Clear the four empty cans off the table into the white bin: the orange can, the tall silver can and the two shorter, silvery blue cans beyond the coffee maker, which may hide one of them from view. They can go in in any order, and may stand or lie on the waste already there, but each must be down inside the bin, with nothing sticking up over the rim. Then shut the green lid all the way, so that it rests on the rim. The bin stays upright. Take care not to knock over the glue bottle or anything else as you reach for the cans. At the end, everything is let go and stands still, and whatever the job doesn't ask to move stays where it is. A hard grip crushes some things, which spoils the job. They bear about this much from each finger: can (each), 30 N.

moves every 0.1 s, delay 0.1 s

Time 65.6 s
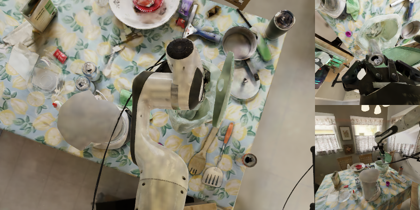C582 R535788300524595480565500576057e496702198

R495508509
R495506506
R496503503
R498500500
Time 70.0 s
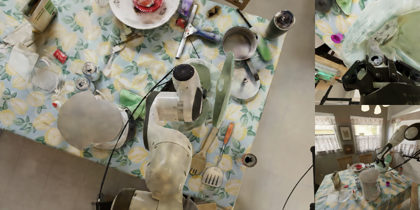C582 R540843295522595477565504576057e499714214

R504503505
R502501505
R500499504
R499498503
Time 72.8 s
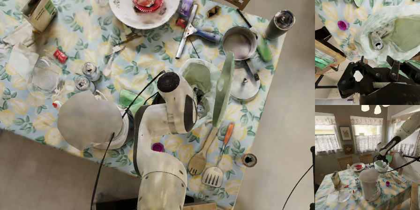C582 R537819286535593485543498590086e496700193

R517499398498463497500
R536510409498469498500
R549515421498474499500
R562518440499483500500
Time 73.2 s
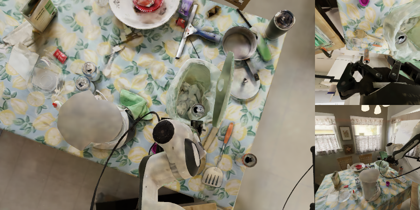C582 R545819259544590495512500599088e498693168

R571519454500490501500
R579520471500494501500
R584521482499496501500
R587525494498497500500
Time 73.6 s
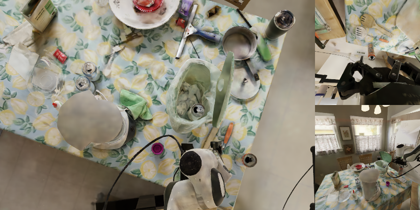C582 R565825244543590500503499600088e501693162

R591528504498497499500
R579530510497497498500
R565531512497498498500
R543524512497498499500
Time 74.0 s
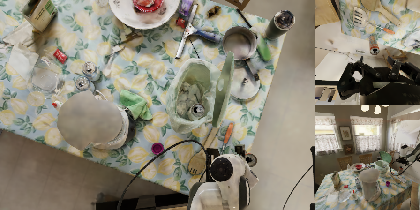C582 R586831242543590501502498600088e507696175

R527516510497498499500
R517507508
R512501505
R510499504
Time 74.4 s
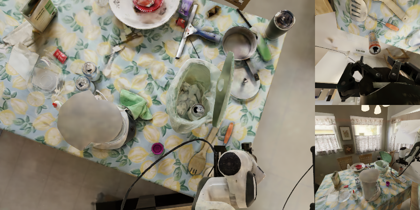C582 R593837244544590499501500600088e511699185

R509499504
R508500503
R506501502
R503502501
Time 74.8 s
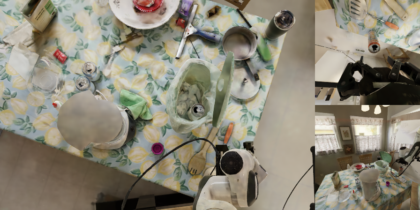C582 R595836245544590499500501600088e511699185

hold
hold
hold
hold
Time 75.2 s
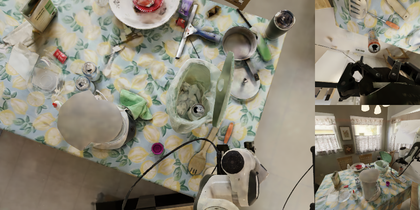C582 R595837245544590499500501600088e511700186

hold
R498508501
R496518502502500500500
R496530502
R496539500
R499538498
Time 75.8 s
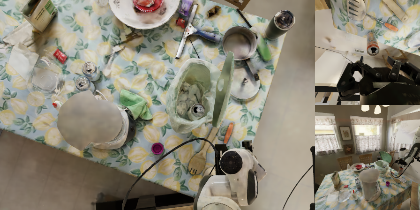C582 R594841246543590501499499600088e513701190

R503532499
R505519501
R505509502500501497500
R504502502500501497469
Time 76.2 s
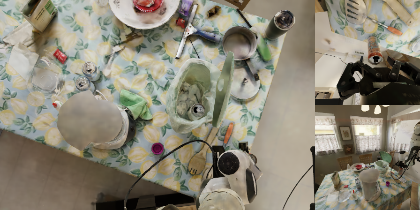C582 R593851246542591501499500600088e515706197

R502498502500501497469
R501497501500501498470
R501497500500501498480
R501498499500501498489
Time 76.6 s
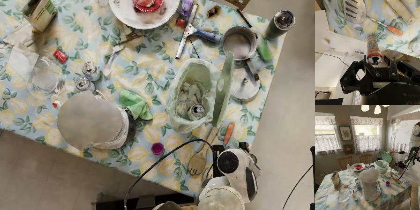C582 R594851246543590501499500600063e515707199

hold
hold
hold
hold
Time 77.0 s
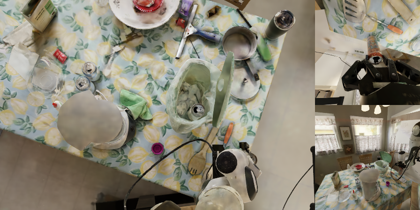C582 R594850246545589501500499600057e514707199

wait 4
R499499499
R498499499499500501500
R497490498
R496481498
R489464497
R481448496
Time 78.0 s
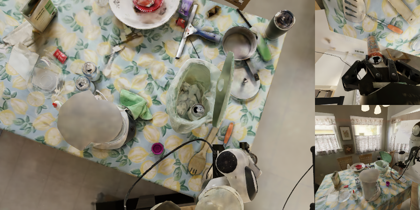C582 R594849246545589500500499600057e514706198

R472444494
R464445490
R467461488499498503500
R472476488499498503500
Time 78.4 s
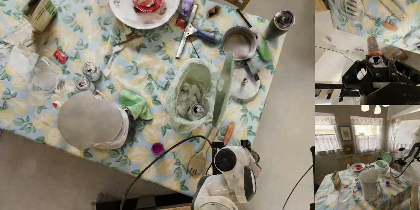C582 R592836248547588501501499600057e510700187

R480489488499499503500
R485496489498499503500
R488497491497499502500
R490497492497499502500
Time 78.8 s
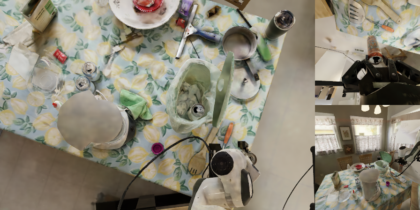C582 R588833246546589502500498600057e508697180

R491496494
R494496496
R497497497
R500498498
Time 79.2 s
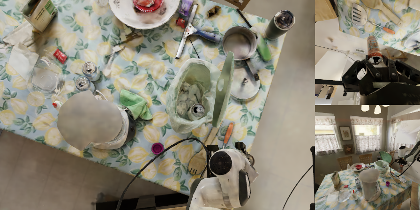C582 R586832245545590500499500600057e507696178

hold
R502501500
R502502500
R501502501
